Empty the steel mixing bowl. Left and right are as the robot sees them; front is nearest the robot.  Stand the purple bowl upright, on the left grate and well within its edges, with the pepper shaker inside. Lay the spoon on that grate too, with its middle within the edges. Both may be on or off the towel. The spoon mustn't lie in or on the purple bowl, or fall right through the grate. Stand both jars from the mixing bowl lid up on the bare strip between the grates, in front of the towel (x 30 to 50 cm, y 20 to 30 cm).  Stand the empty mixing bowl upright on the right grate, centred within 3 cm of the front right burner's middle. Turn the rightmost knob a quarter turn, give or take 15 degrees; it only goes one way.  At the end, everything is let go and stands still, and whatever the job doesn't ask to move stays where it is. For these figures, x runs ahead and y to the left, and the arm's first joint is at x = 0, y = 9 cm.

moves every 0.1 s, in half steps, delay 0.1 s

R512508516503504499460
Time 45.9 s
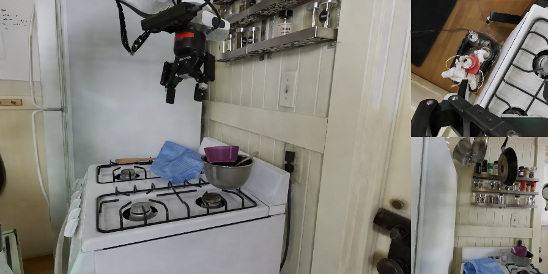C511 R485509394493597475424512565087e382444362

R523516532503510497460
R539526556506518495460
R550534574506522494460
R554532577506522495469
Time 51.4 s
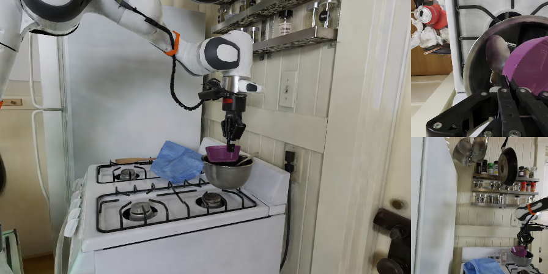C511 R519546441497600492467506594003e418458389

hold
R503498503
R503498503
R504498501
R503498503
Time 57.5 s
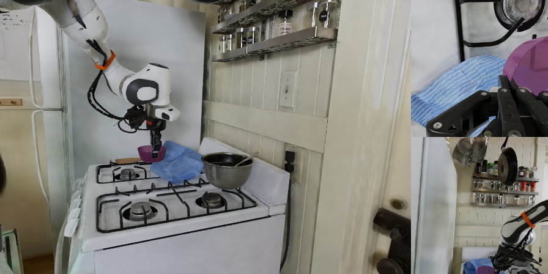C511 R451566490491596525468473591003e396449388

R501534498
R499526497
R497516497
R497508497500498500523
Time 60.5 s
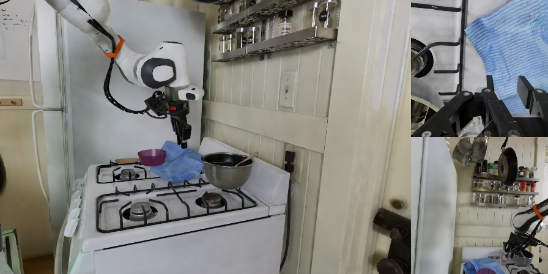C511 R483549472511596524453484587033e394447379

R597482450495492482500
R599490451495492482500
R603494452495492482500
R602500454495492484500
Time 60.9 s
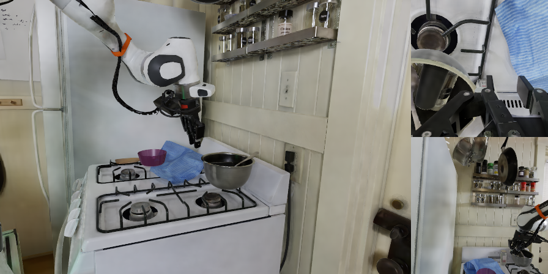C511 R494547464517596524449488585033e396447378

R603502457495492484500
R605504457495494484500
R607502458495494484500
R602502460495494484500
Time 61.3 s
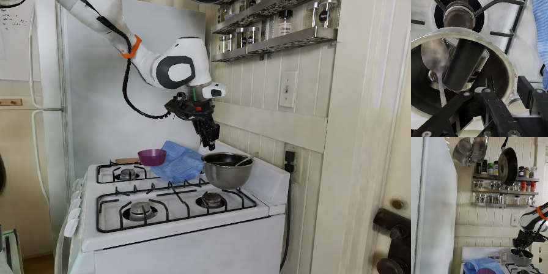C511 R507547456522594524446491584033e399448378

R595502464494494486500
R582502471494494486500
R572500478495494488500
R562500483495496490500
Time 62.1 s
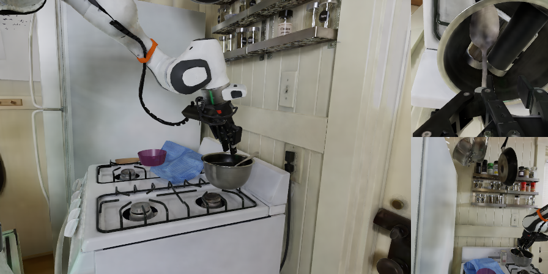C511 R522548449529593523442497582033e405450380

R538500493498498493500
R538500493498498493500
R535500494
R530498497
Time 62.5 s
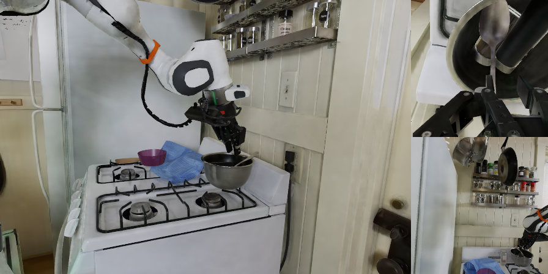C511 R524548447530592523442499581033e406450380

R525498499
R523498501
R520498502
R520498502
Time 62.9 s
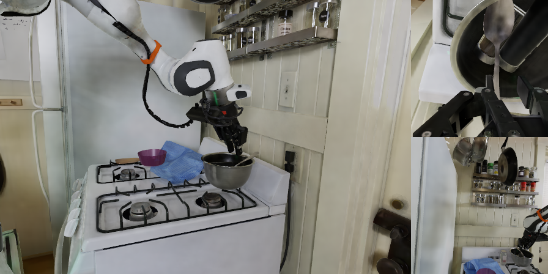C511 R525548447531592523442499581033e407450380

R518500501
R512500502
R506502500
hold
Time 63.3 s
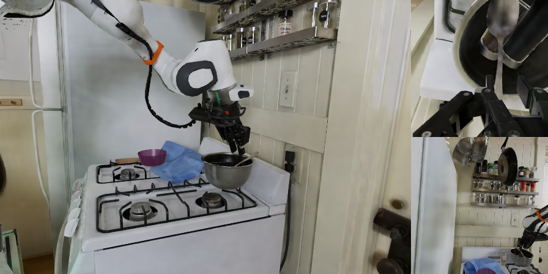C511 R528548447532592523442499581033e408451381

hold
hold
hold
hold
hold
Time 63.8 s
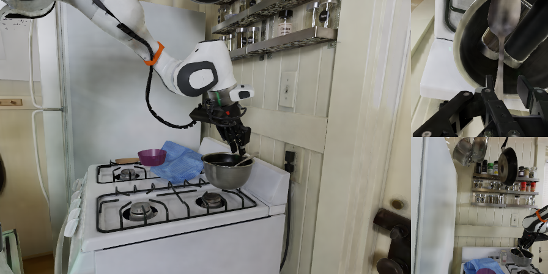C511 R528548447532592523441500581033e408451381

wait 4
R503514503
R506528506
R512544510
R515554513
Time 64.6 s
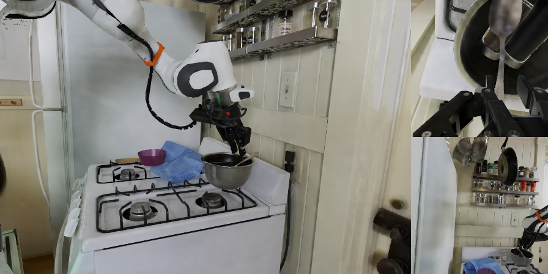C511 R528549447532592523441500581033e409452382

R515554513
R514546515
R514538517
R514530517
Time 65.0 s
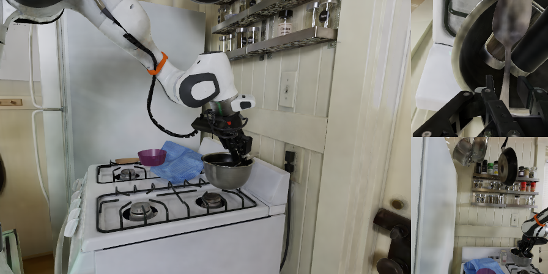C511 R530557448532592522442501581033e412454384

R512520516
R510512516
R506506514502500501467
R504504514501500503467
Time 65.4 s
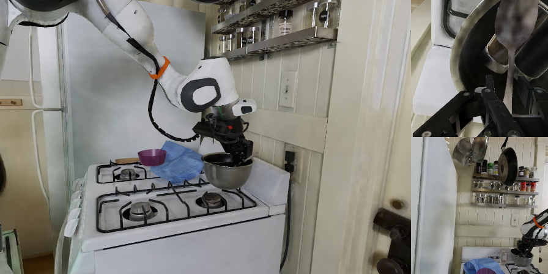C511 R531559448532592522442501581030e414454385

R504504514501500503470
R502506513501500503480
R500506513501500503488
R499506510501500503490
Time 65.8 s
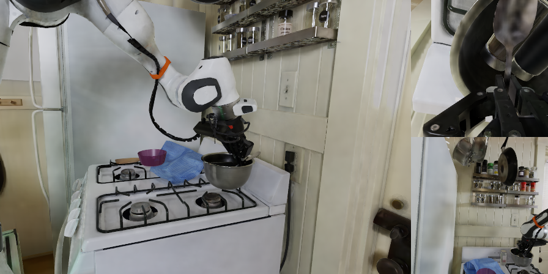C511 R532558449533592522442501581010e414455385

R498508508501500503490
R496508505501500503490
R495508503
R495508503
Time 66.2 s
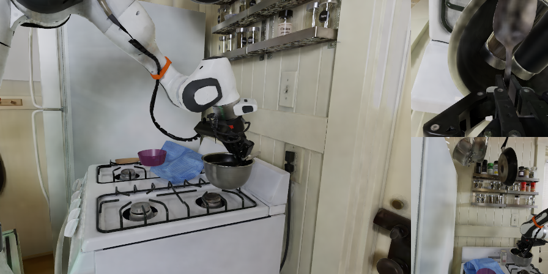C511 R532558450533592522442501581010e414455385

R496508501
R496508501
R496482499
R494458498
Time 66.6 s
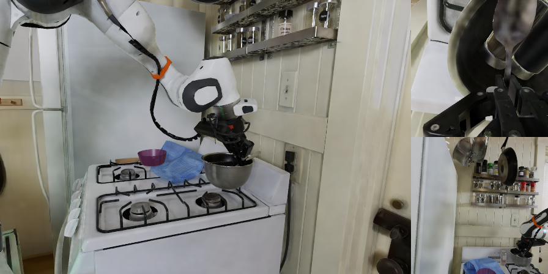C511 R532558450532592523442500581010e414455385

R485424508492496512490
R478392516485492521490
R468384528481480521490
R464390535480470517490
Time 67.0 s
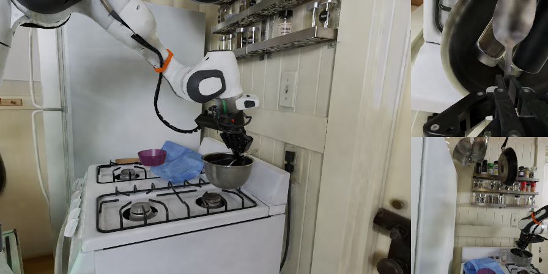C511 R528551453521596520439497579010e414455386

R463422532482460509490
R466454527485452502490
R470476522489448496490
R472486523489448495490
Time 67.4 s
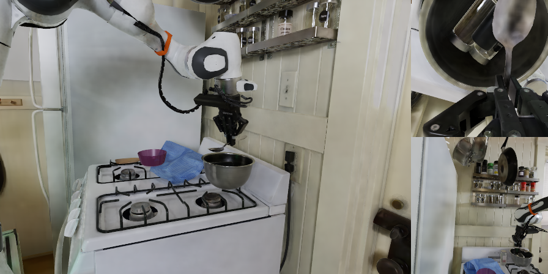C511 R521543461512598518423497564010e414455387

R471488525491446495490
R473484527493446496490
R473480527493446496490
R472480529495446496490
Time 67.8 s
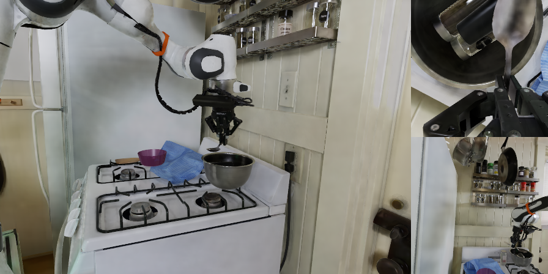C511 R514545468506598518407499538010e414456388

R472480529495446496490
R472480529496446499490
R465486537496448499490
R461492546497448497490
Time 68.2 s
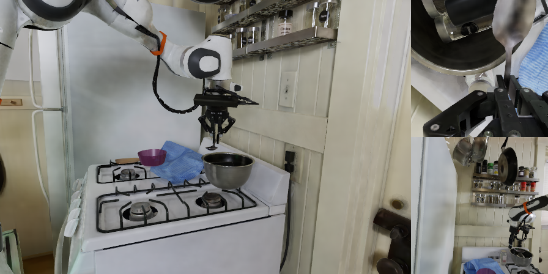C511 R507545474500599517401498512010e414457390

R456504553497458497490
R453514557497468497490
R451520556497476497490
R470512537497484495490
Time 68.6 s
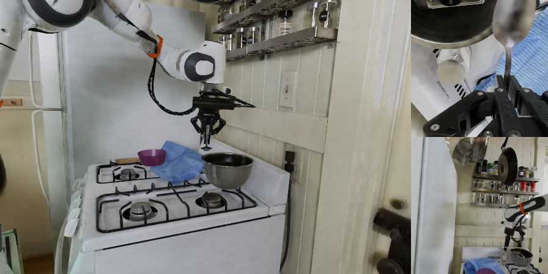C511 R499549483496599516400497496010e415458393

R474514536498490493490
R478516537499494491490
R473524546499496489490
R482518536500500487490
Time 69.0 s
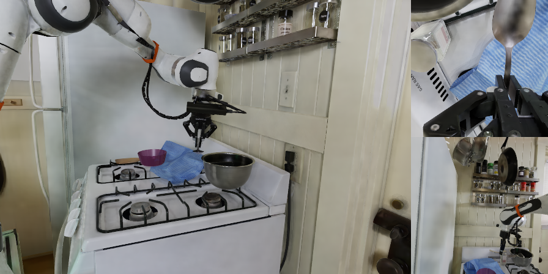C511 R492554490493599516401494491010e415460396

R478522537500502487490
R476524539500504487490
R468530542500506487490
R480520531498506487490
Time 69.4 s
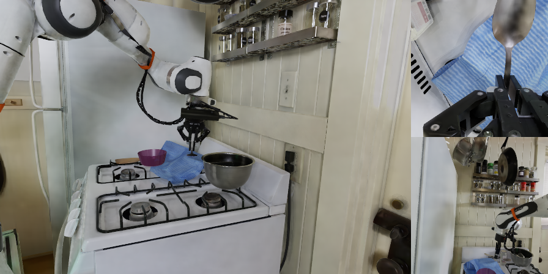C511 R484561499493598516401494489010e415462400

R480522531498506487490
R482518530498506487490
R484516531500506487490
R485514527500506487490
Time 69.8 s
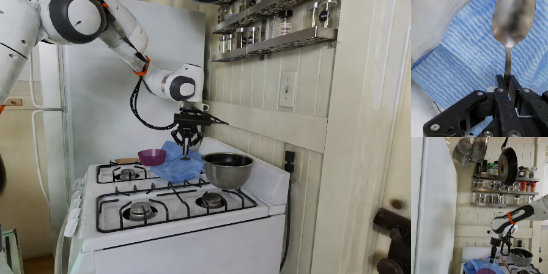C511 R479566504493599516401494489010e415463403

R492508520500506487490
R500504515500506487490
R503498511500504487490
R506496508500504487490
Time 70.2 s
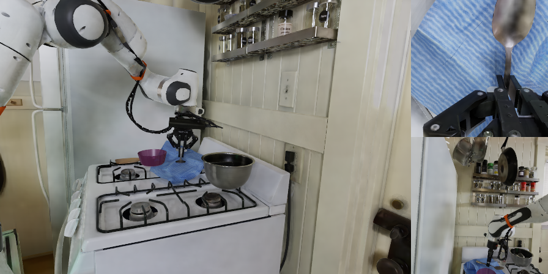C511 R475569508493599516401494489010e415465405

R508494509500504487490
R510494509500506487490
R510492509500506487490
R510492509500506487490
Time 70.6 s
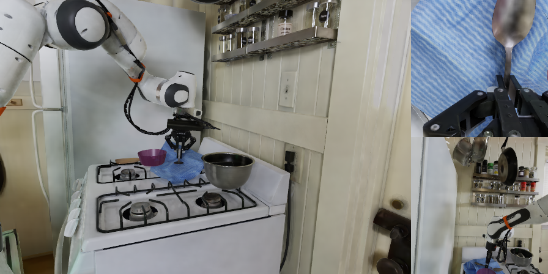C511 R473571510493599515401494490010e415465406

R513490506500504487490
R515486505500504487490
R520484502500504487490
R523482501502506488490
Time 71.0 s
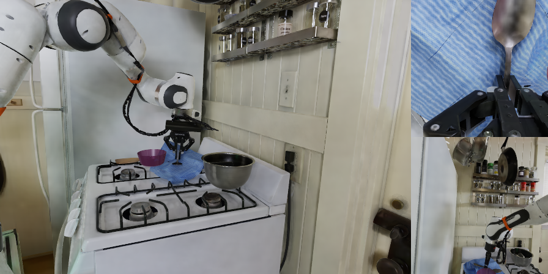C511 R472572510493599515401494489010e415466407

R523482501502506488490
R523482501502504488490
R518484497501504490490
R510486495500502494490
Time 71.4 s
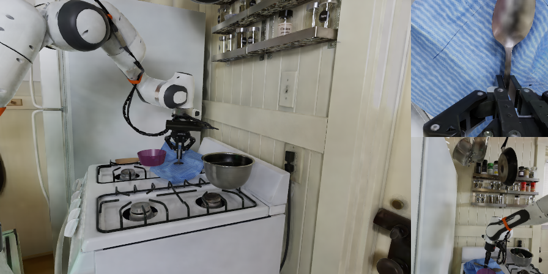C511 R474571511497599516400498491010e415465407

R504486493
R500490494
R498492493
R498498493
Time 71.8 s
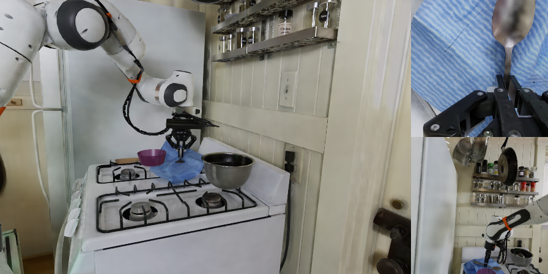C511 R475569512498599516400500491010e414465406

R497502491
R496504492
R496504492
R495502494
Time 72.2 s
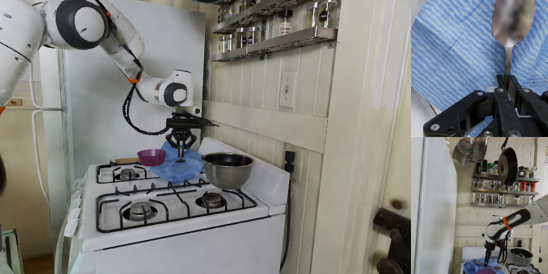C511 R475570511498599516400500492010e414465406

R497500497
hold
hold
hold
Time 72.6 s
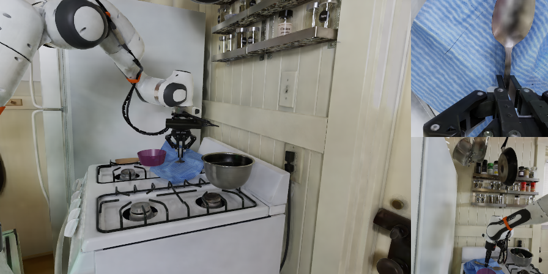C511 R475570510498599516400500491010e414465406

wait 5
R500508500
R500514500
R500520500
R501526503
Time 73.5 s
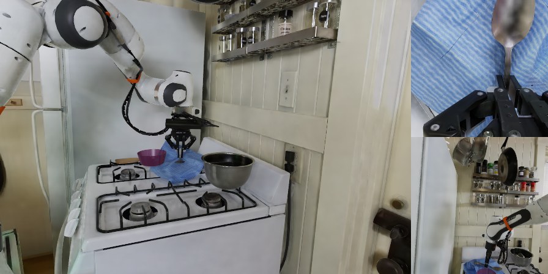C511 R474571510498599515400499492010e414465406

R503522505
R503516509
R507512513503500499514
R507510513503500497514
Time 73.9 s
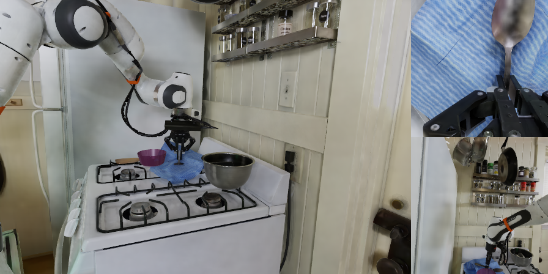C511 R474572509497599514400499491010e414465406

R509510513503500497514
R509510513503500497505
R507510513
R507510511
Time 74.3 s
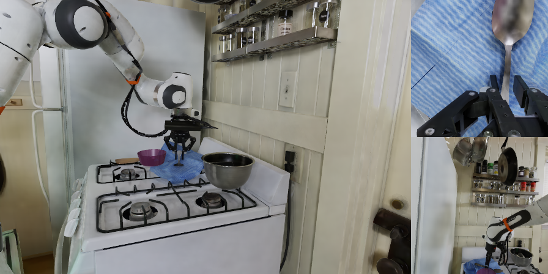C511 R474572510498599515400499491024e414465406

R506508508
R505504504
R503500503
hold
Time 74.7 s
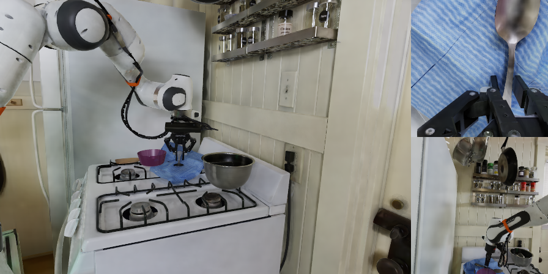C511 R474573510499599515400500491023e414465407

hold
R502474501
R502450501
R509432486499514502534
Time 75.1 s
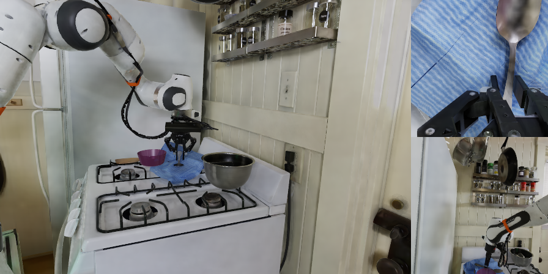C511 R476571512500599517400501492025e414465406

R513420464497528503534
R517424445494540506532
R517434432494548506523
R516444428493550508514
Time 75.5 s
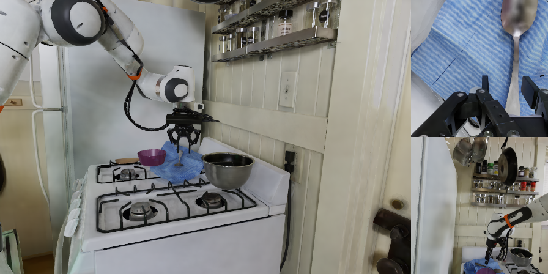C511 R481562507503599516401501511055e412462404

R513454424493552508506
R508458421493552508500
R506458420493552508500
R503458421495552509500
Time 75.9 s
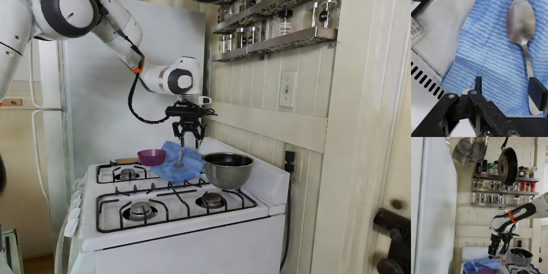C511 R487556499505599514407500536057e411459400

R503456421495554509500
R504460418493554508500
R505464416493554508500
R509472411493552508500
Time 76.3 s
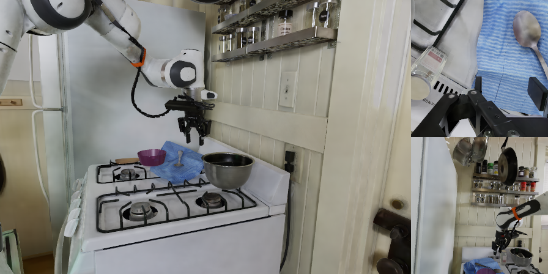C511 R493551490507599512420499560057e409457397

R512478405494552506500
R517488398494552506500
R520494395493552508500
R505496416495538509500
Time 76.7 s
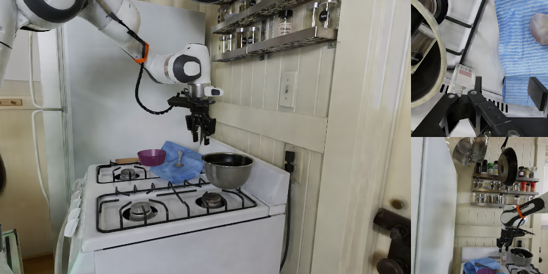C511 R499549479509599508438499578057e408455394

R508498414496536507500
R510500413496538507500
R503500423496532507500
R509502415496534507500
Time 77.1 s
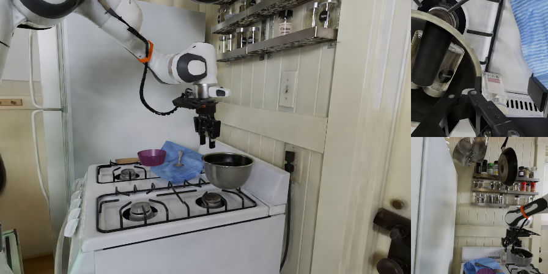C511 R505550469509599506452499588057e409455392

R510502413496536507500
R505500422496532507500
R504500426498530508500
R499498435498528508500
